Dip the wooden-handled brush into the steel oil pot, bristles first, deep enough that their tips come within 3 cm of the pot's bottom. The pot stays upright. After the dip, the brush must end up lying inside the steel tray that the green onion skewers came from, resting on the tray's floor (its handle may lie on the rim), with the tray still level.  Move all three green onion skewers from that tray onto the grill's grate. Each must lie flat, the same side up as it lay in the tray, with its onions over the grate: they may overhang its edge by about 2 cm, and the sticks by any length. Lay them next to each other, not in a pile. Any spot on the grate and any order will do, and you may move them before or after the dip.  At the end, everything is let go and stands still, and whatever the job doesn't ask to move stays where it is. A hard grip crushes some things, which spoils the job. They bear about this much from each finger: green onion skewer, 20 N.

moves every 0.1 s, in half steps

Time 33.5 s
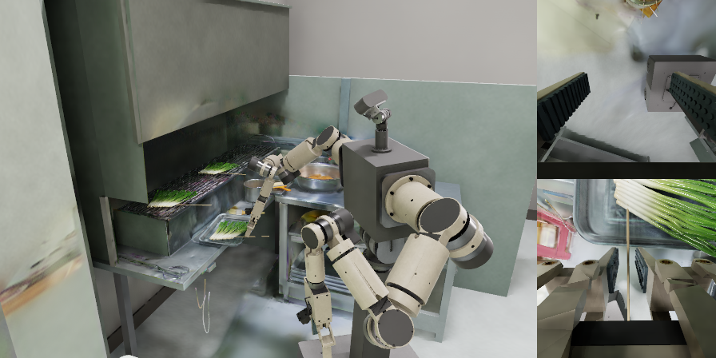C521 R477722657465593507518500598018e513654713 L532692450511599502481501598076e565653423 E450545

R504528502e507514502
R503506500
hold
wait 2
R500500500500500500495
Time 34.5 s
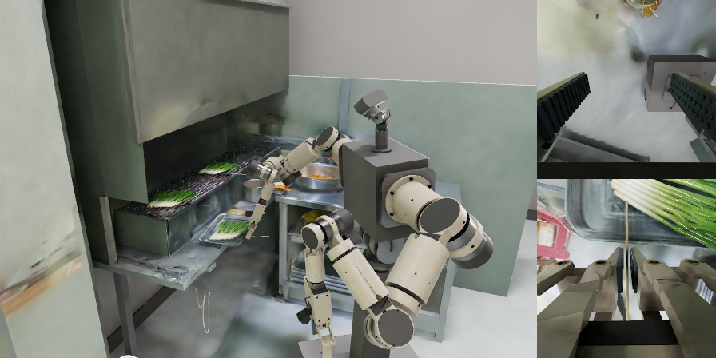C521 R478724657465593507518499598005e513655714 L532692450511599502481501598076e565653423 E450545

R500500500500500500495
hold
hold
hold
hold
R500500500500500500505
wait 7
R502476499
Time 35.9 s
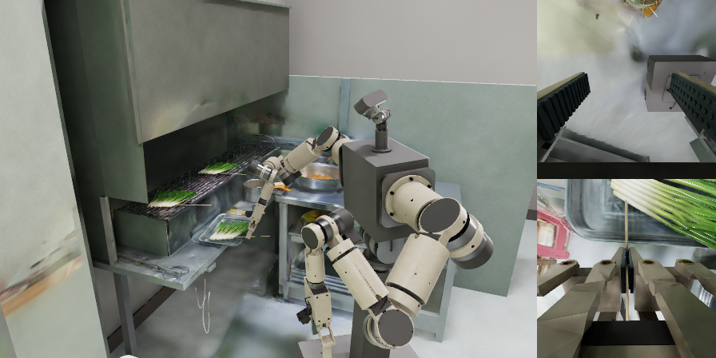C521 R478723657465593507518499598002e513655713 L532692450511599502481501598076e565653423 E450545

R504452499
R505440478
R509438457e476500448
R512434439500498503500e471502423
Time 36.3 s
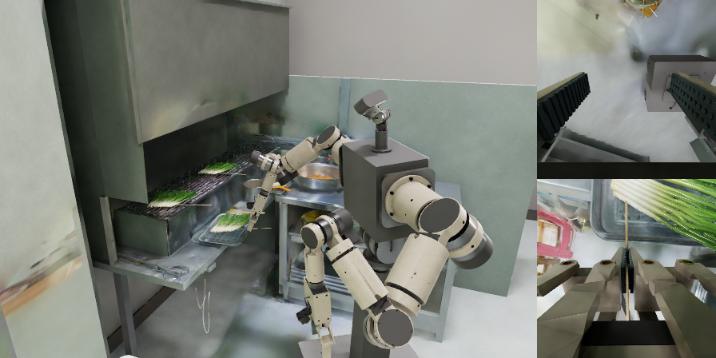C521 R480710651465593508518499598002e509652706 L532692450511599502481501598076e564653423 E450545

R512430426
R512430426500498503500
R512430426
R513428425503498503500
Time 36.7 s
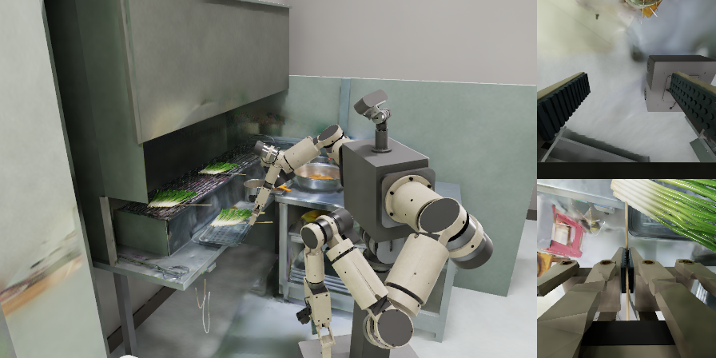C521 R483695636463593508517498598002e503646687 L532692450511599501481501598076e564653423 E450545

R515428426e486464400
R515428426500498503500e494460407
R514430425
R513430427501498502500
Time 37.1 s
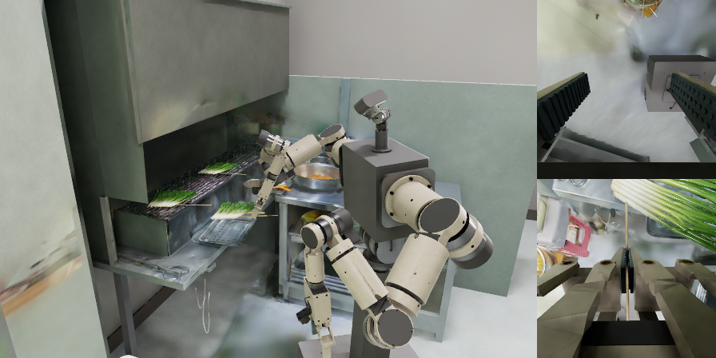C521 R486680621462592509517498599002e501637667 L532692450511599501481501598076e564653423 E450545

R516430428503498503500
R514440437
R510450448
R506472472
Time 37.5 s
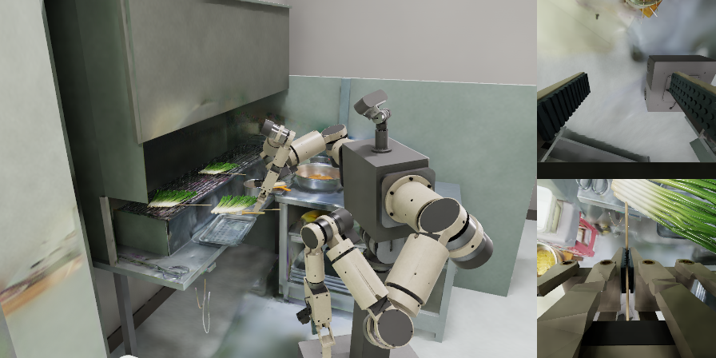C521 R488668609461591509516497599002e503627654 L532692450511599502481501598076e564653423 E450545

R502492493
hold
hold
R491502508e498502510
R466506525e489504534
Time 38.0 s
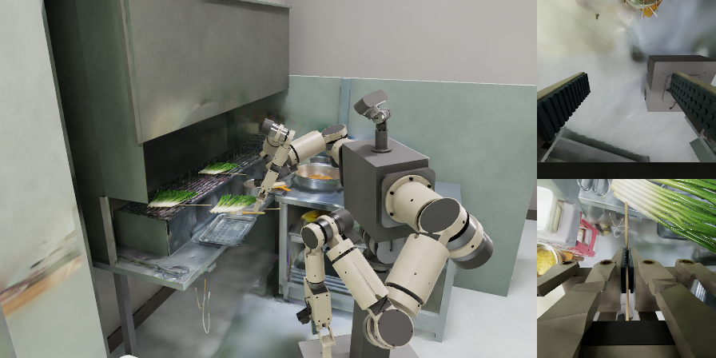C521 R486668610461591509516497599002e503626656 L532692450511599502481501598076e564653423 E450545

R434510551500502497500e482504564
R403510581499506496500e479504592
R382508611499508498500e482502615
R373502642501510502500e491498628
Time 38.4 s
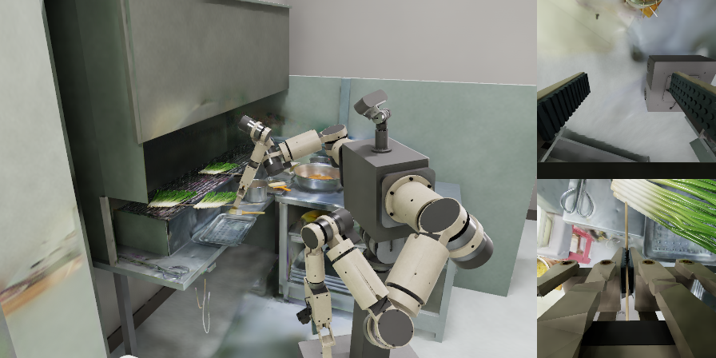C521 R464670629462592510519497598002e500626676 L532692450511599502481501598076e565653423 E450545

R371492669501510504500e503494637
R378482686502510509500e517490638
R395474698504510512500e528486629
R417466693504510512500e535484616
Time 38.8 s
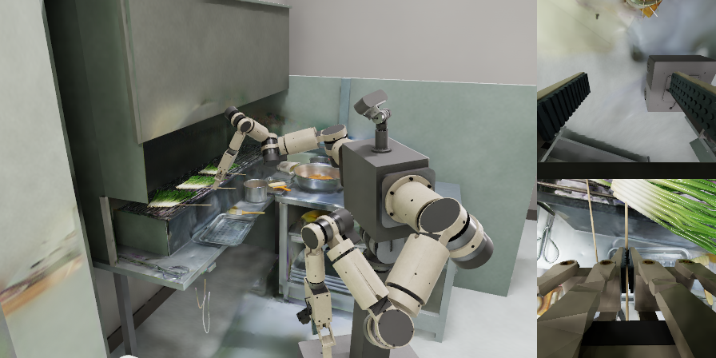C521 R440666668457589514524497597002e503624703 L533692450511599502481501598076e565653423 E450545

R439464673506510511500e537484593
R460468635508506509500e531486567
R480480580505504506500e520492540
R494494531e507498515
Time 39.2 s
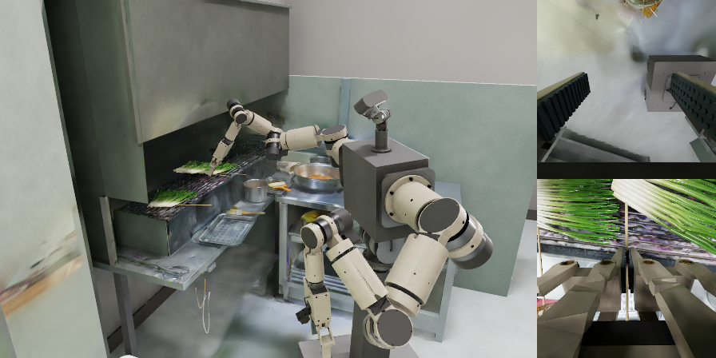C521 R433660692452586519529494596002e509622717 L532692450511599501482501598076e564653423 E450545

R499500506
hold
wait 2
R498532517499494496500e511516520
R499596555497480490500e537548558
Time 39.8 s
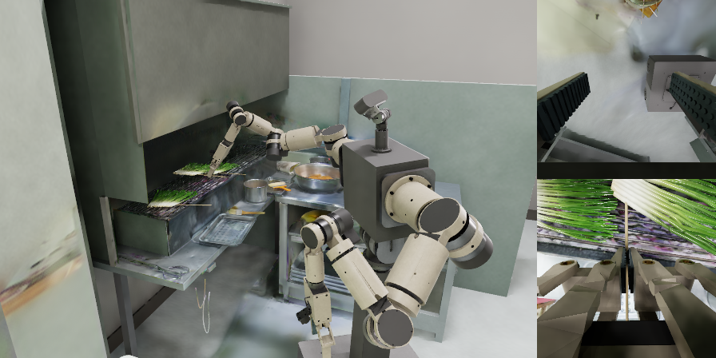C521 R432666695453587516524495597002e511624720 L532692450511599502481501598076e564653423 E450545

R504630590498472488500e560562583
R510600582499480493500e554544567
R509542539500494497500e525516528
R505508509
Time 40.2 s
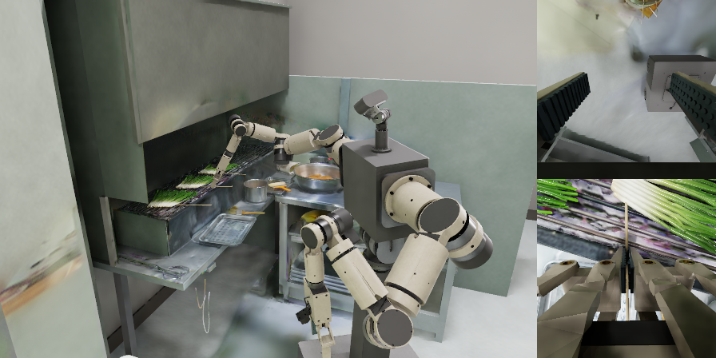C521 R433682708455589511512494599002e519632731 L532692450511599502482501598076e564653423 E450545

hold
hold
hold
R499500498500500500536
R500500500500500500536
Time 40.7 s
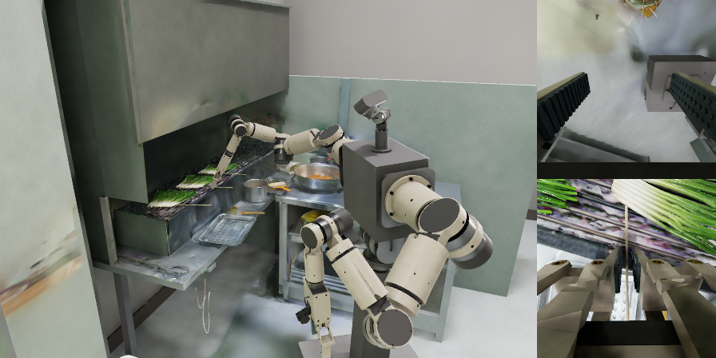C521 R433682708455589511512494599019e519632731 L532692450511599501482501598076e564653423 E450545

R500500500500500500527
R500500500500500500509
hold
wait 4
R507474505
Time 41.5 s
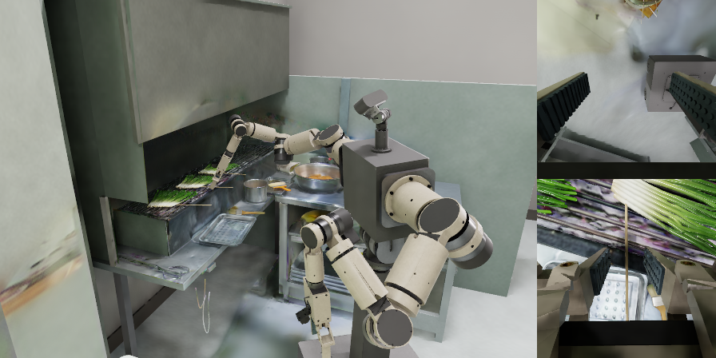C521 R434681708456589511512494599037e520631732 L532692450511599502482501598076e564653423 E450545

R515450509
R535442523
R554442538
R553452540
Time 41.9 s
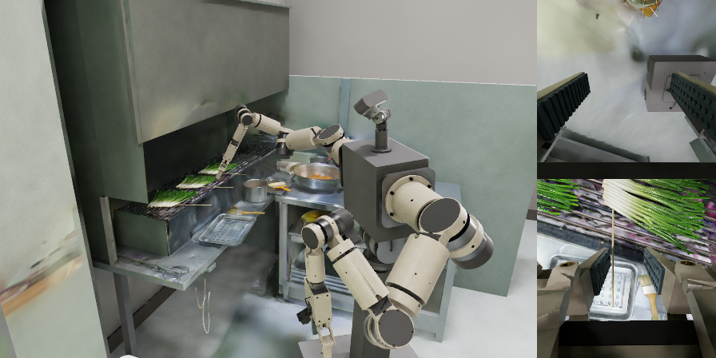C521 R442669713455589510512494599037e524626736 L533692450511599502481501598076e565653423 E450545

R545462533
R524480517
R505496503
hold
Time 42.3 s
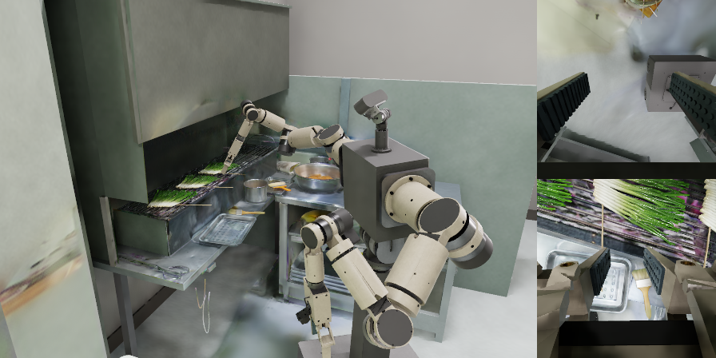C521 R447666716455589511512494599037e528624740 L532692450511599502481501598076e564653423 E450545

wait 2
R504510502500498497500e503500503
R513538503501492492500e514498511
R528574506501484486500e529496523
R547602511499480480500e541492531
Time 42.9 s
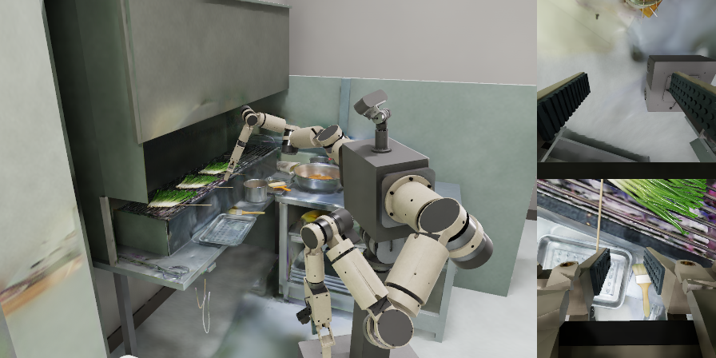C521 R451677716461592507503494600037e532623743 L532692450511599502481501598076e564653423 E450545

R565620514495480475500e548482533
R579624521494482474500e548470531
R589620531495486475500e545458523
R592610541497494477500e537450517
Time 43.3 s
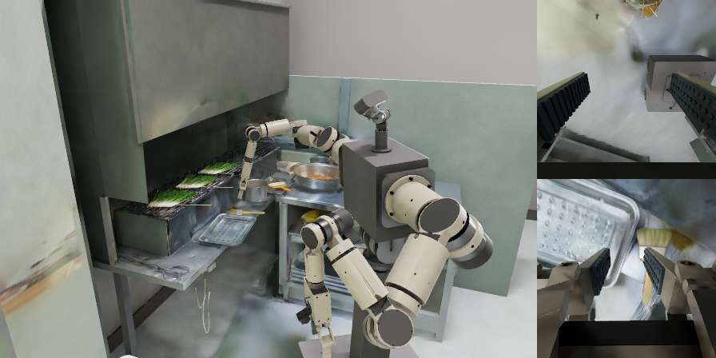C521 R467702720478597498490500599037e541616749 L532692450511599502481501598076e564653423 E450545

R590594551496500480500e526446507
R577572556500504484500e517448499
R562554558504506489500e508458494
R543536547504506492500e502464490
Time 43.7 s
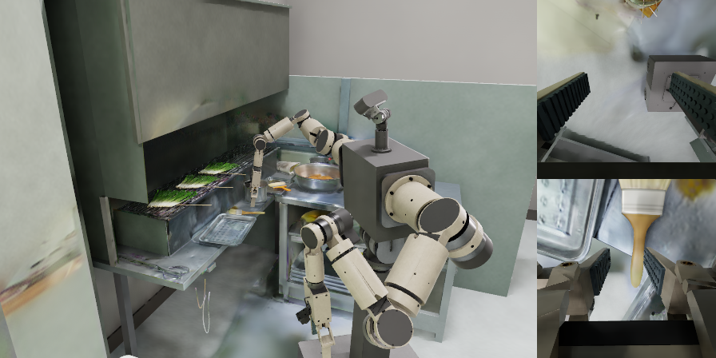C521 R482717731487599498493501600037e545606749 L532692450511599502481501598076e564653423 E450545

R529522533503504495500e498476491
R511508514e500490497
R503500503
hold
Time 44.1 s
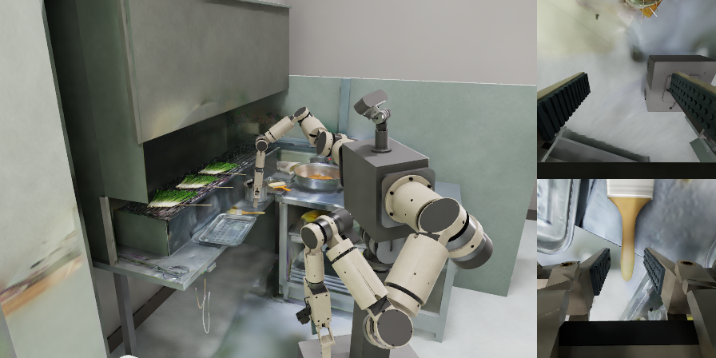C521 R484718734489599499494500600037e545603748 L532692450511599502481501598076e564653423 E450545

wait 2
R513506500e499486496
R538516503500506500500e499460486
R548518508502508499500e497456484
R526508507e498478491
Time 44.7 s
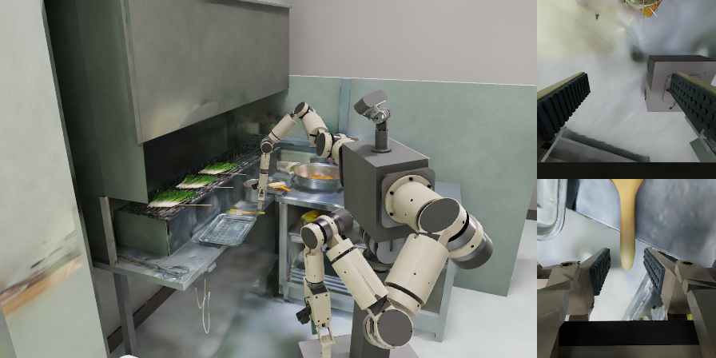C521 R490721734488599500497500600037e545598746 L532692450511599502481501598076e564653423 E450545

R507500502
hold
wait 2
R498522501e491516502
R498564501e481546508
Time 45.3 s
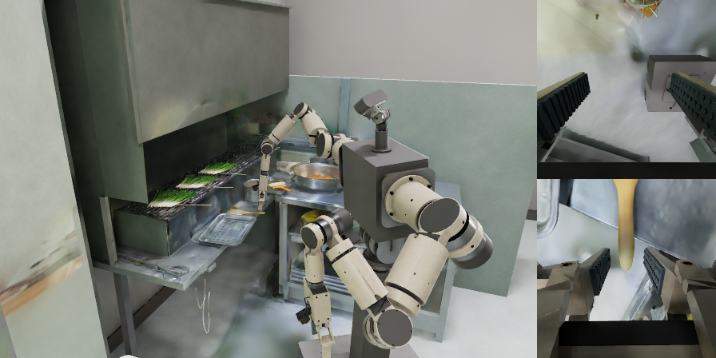C521 R490725735488599500497500600037e544599746 L532692450511599502481501598076e564653423 E450545

R504570499e481554508
R505534496e493526503
R502508499
hold
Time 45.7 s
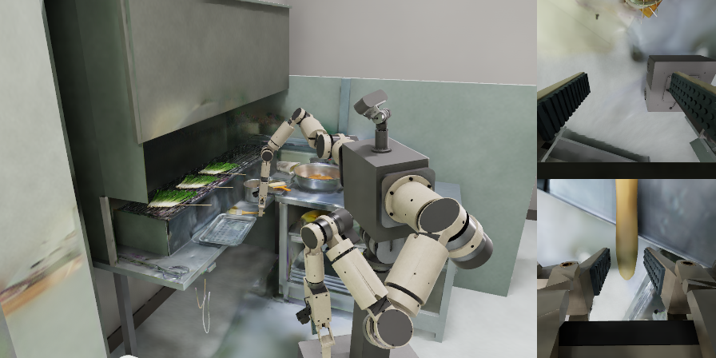C521 R491731735489599500497500600037e542605747 L532692450511599502481501598076e564653423 E450545

hold
hold
R500500500500500500464
R500500500500500500464
R500500500500500500474
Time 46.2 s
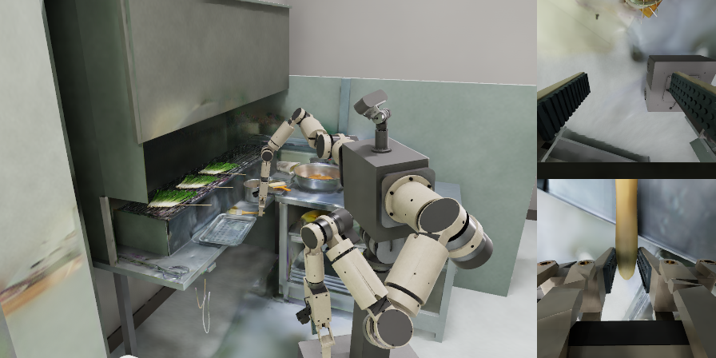C521 R491731735489599500497500600022e542604747 L532692450511599502481501598076e564653423 E450545

R500500500500500500479
R500500500500500500479
R500500500500500500479
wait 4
R501474504
R503448507
R514436527509492492490
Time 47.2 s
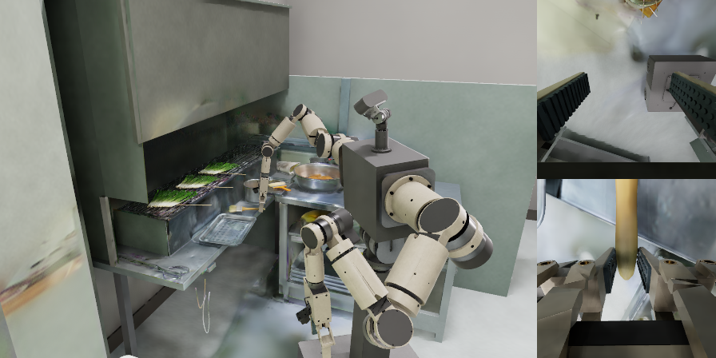C521 R492724736490600501496499600022e543599746 L532692450511599502481501598076e564653423 E450545

R524430545516482485490
R527426555519478482490
R530422563519478482490
R532422564518478481490
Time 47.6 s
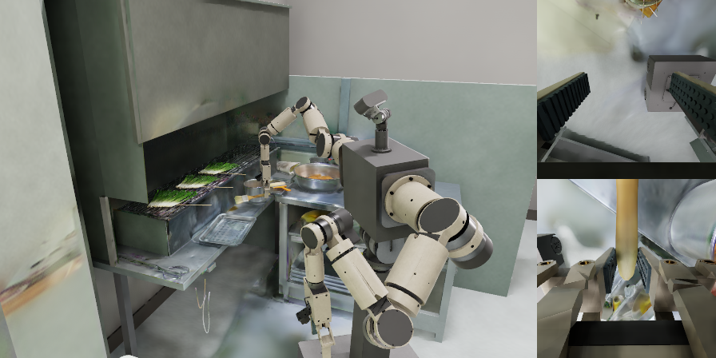C521 R499708748504599514478487597022e546590743 L532692450511599502481501598076e564653423 E450545

R530422563520478481490
R530422563520478481490e506454472
R533422563519478482490
R535422565520478481490
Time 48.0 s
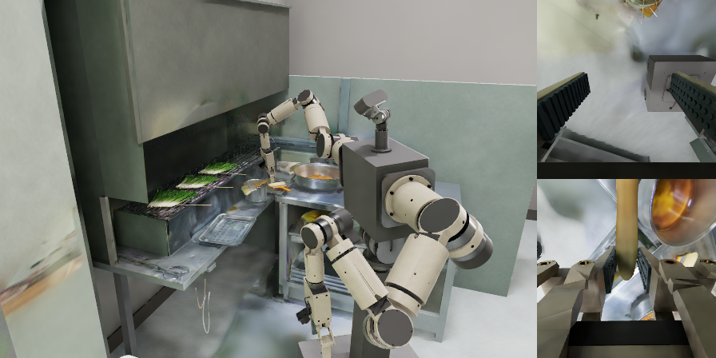C521 R507691762514594530459478589022e548581738 L532692450511599502481501598076e564653423 E450545

R533422563519478479490
R533422563518478481490
R533420563519478482490
R527430555517480483490
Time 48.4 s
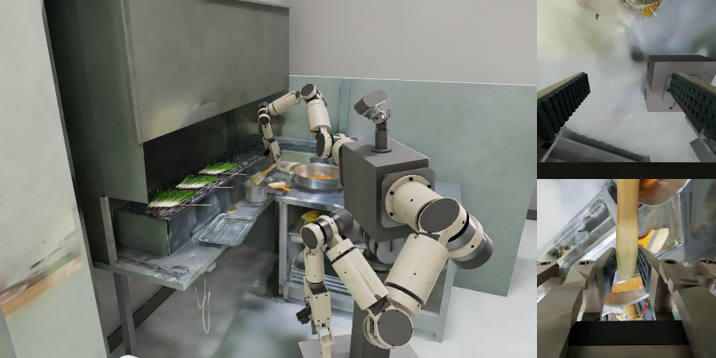C521 R514675776522586546441474577022e551574733 L532692450511599502481501598076e564653423 E450545

R522442546514484486490
R513468526508492494490
R504492505
hold
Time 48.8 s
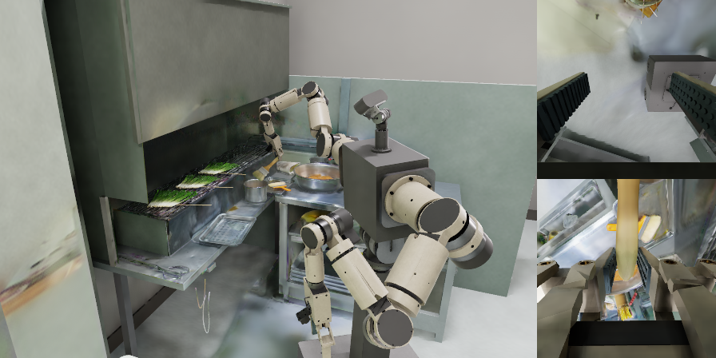C521 R516669780523583551436473572022e552571732 L532692450511599502481501598076e564653423 E450545

hold
hold
R492498512506494495490e489506499
R475492539517478483490e464520501
R451486563527464470490e443540503
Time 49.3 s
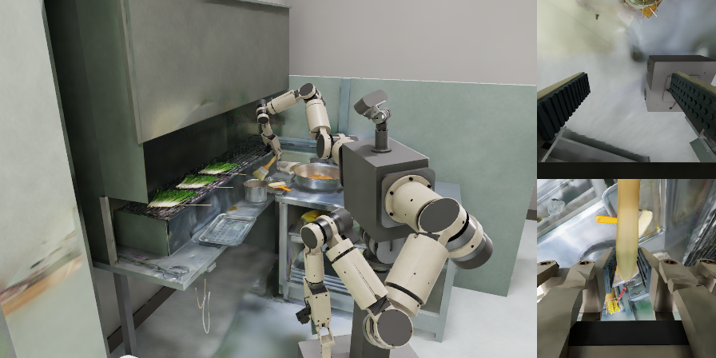C521 R512667786524575561426473562022e548574732 L532692450511599501482501598076e564653423 E450545

R434484574532458464490e431556504
R432488568532460463490e437562505
R442492552527470470490e453558505
R464498532517482483490e473538504
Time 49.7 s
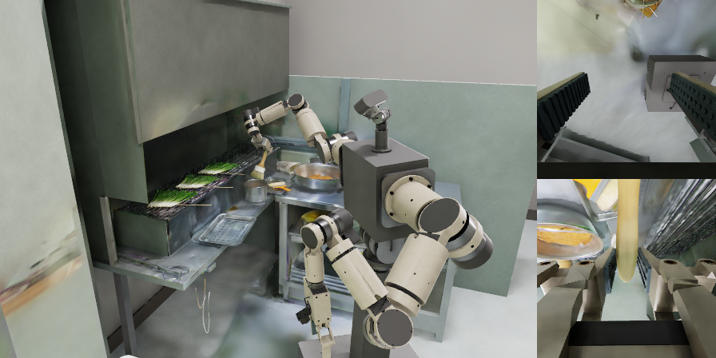C521 R499664800520554582408482535022e536586733 L532692450511599501481501598076e564653423 E450545

R489502512506494495490e493514503
hold
hold
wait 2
R496510498e494506499
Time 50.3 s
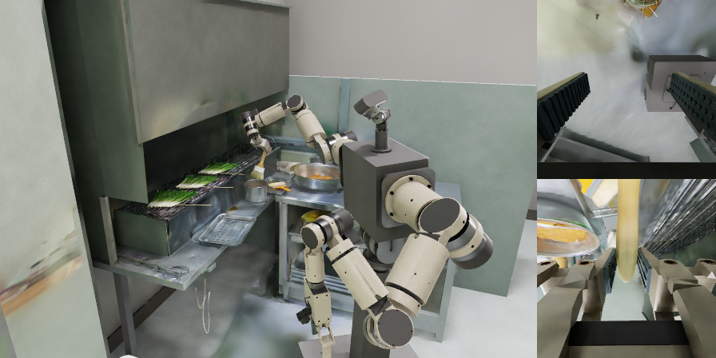C521 R498665800520553583407483533022e534588733 L532692450511599501481501598076e564653423 E450545

R487538493e478522495
R481572490502498499490e462544492
R484596487e455558493
R493604482e458564493
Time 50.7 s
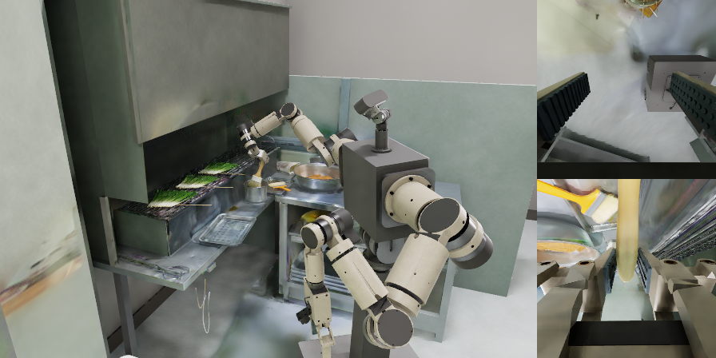C521 R495681798519552583407482532022e527597731 L532692450511599501481501598076e564653423 E450545

R503592485499500498490e469556494
R505560491e483536498
R503524497e494516499
R500504500
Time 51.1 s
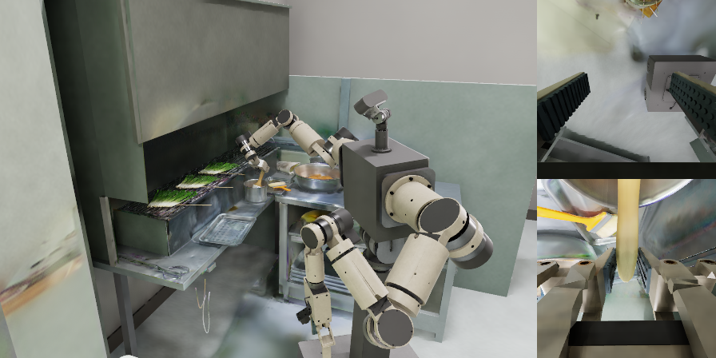C521 R495691796519552583407483532022e524603731 L532692450511599502481501598076e564653423 E450545

hold
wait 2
R505468506
R509434511
R510410512
